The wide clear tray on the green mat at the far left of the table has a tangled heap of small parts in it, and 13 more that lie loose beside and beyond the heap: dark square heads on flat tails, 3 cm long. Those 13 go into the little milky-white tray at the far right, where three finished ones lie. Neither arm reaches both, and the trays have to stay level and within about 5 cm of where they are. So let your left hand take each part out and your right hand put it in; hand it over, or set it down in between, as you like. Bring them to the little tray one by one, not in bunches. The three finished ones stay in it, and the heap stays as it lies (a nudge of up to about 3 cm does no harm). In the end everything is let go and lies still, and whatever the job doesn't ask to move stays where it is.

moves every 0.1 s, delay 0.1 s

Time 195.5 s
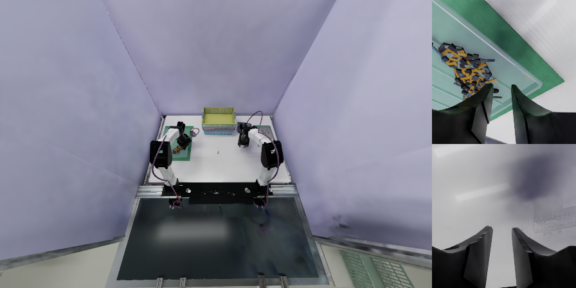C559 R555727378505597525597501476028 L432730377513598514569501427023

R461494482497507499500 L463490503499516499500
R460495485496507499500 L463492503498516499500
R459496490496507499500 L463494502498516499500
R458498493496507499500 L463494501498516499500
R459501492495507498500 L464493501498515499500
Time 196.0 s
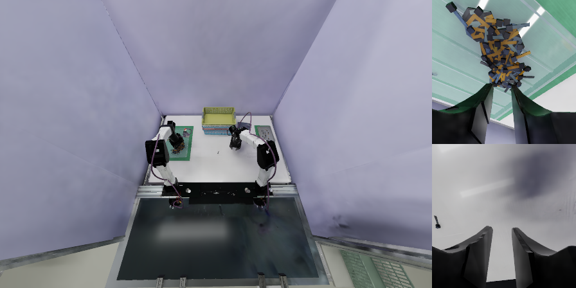C559 R537727372504597523596502473028 L415729379512599511559502419023

R459500492495506498500 L465493502498515499500
R460499495495506498500 L469493501498514499500
R461499496496506497500 L472494500498514499500
R467499497495506497500 L477494498498512499500
R472500496495506497500 L480494498498511499500
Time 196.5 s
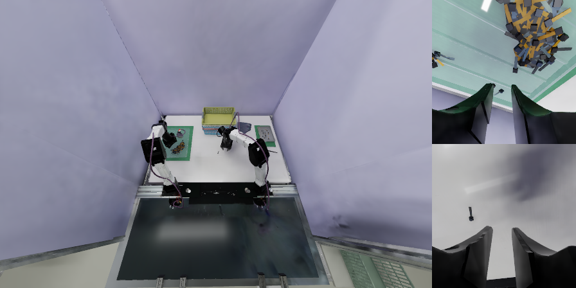C559 R519728372503598520596503471028 L401729381512599509549502413023

R479501496495505497500 L483495498498509499500
R484501496496504497500 L485496498498508499500
R487502495496503497500 L488497498498507499500
R488502495496503497500 L490497498498506499500
R490503496496503497500 L491497498498505499500
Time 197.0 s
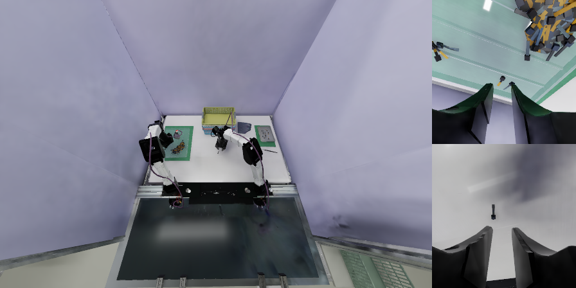C559 R510729372504598518595502468028 L394730381512599507542502409023

R492504496497502497500 L492497498498505499500
R496502495497502497500 L494496497498504499500
R497502495497502497500 L495497497498503499500
R497503496497502498500 L496498497499503499500
R497506497497501498500 L496499497
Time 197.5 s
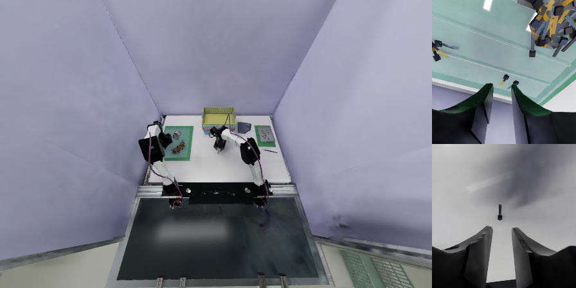C559 R507731372505598517594501467028 L392732382512599506539501408023

R497508496497501498500 L496501498
R497506496498501498500 L497501497
R498503496 L499500496
R498502496 L499499496
R499502496 L500499496
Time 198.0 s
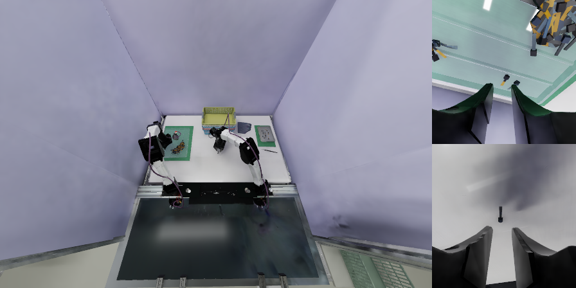C559 R507733372505599516594500467028 L391733382512599506538501408023

R499502496 L500499496
R500502496498501498500 L500498496
R500502496498501498500 L500499496
R500501497 L500499497
R501498499 L501499498
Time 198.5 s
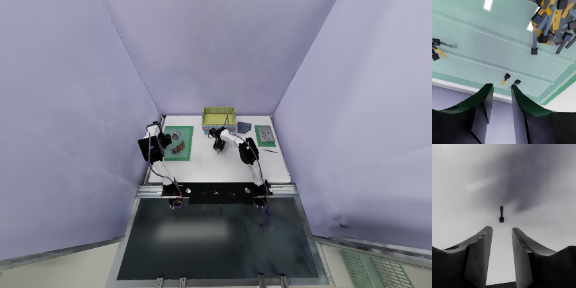C559 R506734372506599516594500466028 L391733382512599506538501407023

R501496500 L502499498
R501496500 L502499499
R501498500 L502499499
L502499500
L501499501
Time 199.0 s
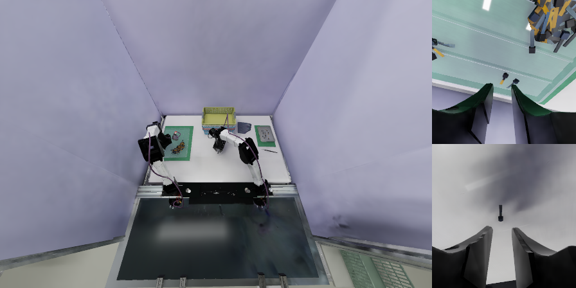C559 R507733371507599515594499466028 L391733381512599505537500407023

L501499501
L501499502
L501499502
L500499502
R499505500 L500504500
R498509500 L500509498
R498513499 L500512497
R499516498 L501516496
R500519498 L500516497
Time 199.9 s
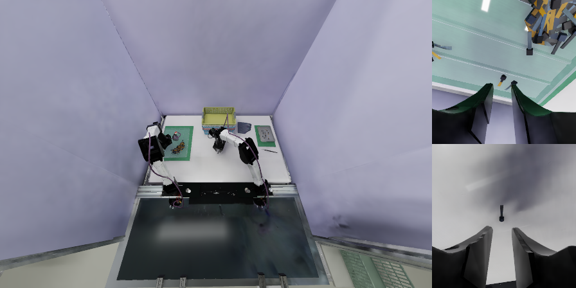C559 R506734371506599515594499466028 L391734380513599504537499407023

R501517498 L499513499
R501517498 L499512500
R501519497 L499514499
R502520496 L500515498
R502520497 L500516497
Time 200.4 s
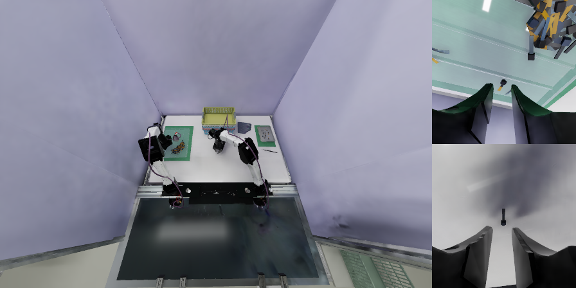C559 R506736372506599516594500466028 L391736380513599505537500407023

R502518497 L500513497
R502516497 L500511497
R503514496 L500509498
R503514496 L500508497
R503514496 L500508497
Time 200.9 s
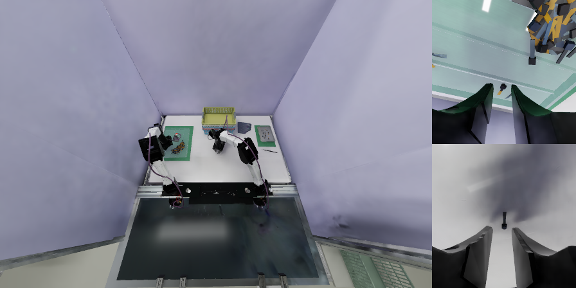C559 R505737372506599516594500466028 L391738380513599505537500407023

R503511496 L500508497
R501507498 L500507497
R500502500 L500504499
L499504499
L499503499
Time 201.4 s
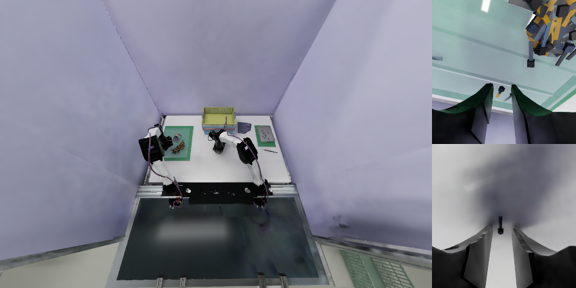C559 R506740371507599514594498466028 L392739380513599505537500407023

L499503499
L499503499
L500503499
L500503499
L500503499
L500503499
L500503499
L500503499
R500501500500500500476 L499503499500500500483
R500501500500500500476 L499503499500500500483
R501501499500500499484 L499503501500500501489
R501501499 L498503505
L498503505
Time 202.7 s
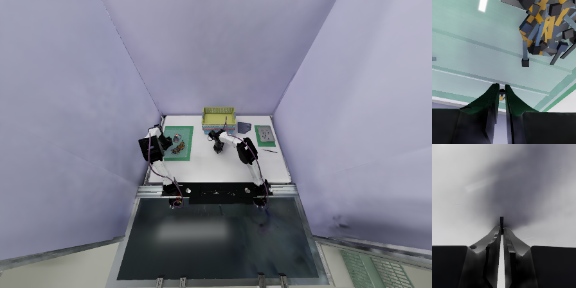C559 R506740371507599515594499466006 L392739378514599503537497407006

L498503505
R501494499499500500505 L498496505502500501506
R501488499 L498490505
R501484499 L498485505
R501479500 L498480505
R500479501 L498481505
R499481502 L498481505
R499484502 L498482506
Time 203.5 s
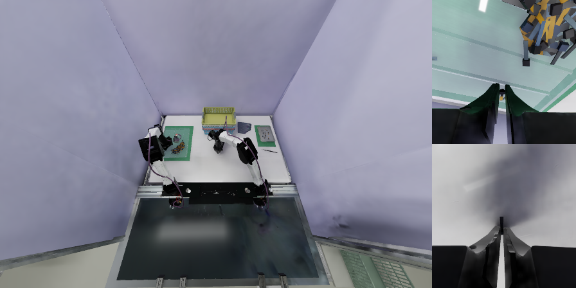C559 R506739371508599514594498466006 L392739378514599503537498407006

R499485501 L498482505
R499485502 L498482505
R499485502 L498482505
R498487502 L498483504
R499490501 L500487501
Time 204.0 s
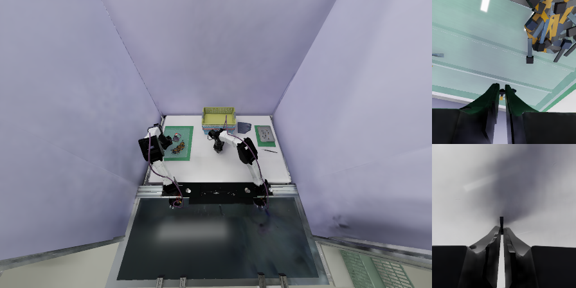C559 R506737371508599514594498466006 L391737380513599504537499407006

R500492501 L500491499
R500493501 L500493499
R499494501 L500495500
R499494502 L500498501
R499495502
